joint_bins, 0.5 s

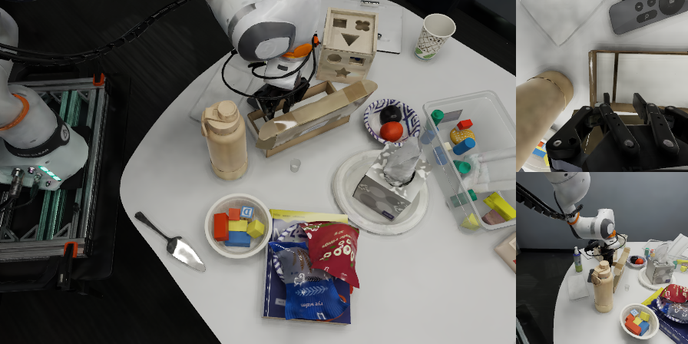R joints -3 25 12 -120 -18 137 88, 550 72 95, -9 -11 -99, 91 39 -13, 40. Camera 468 -476 909, 3 43 -90, 100 -6 0

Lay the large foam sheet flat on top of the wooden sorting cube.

130 129 127 127 126 129 131 117
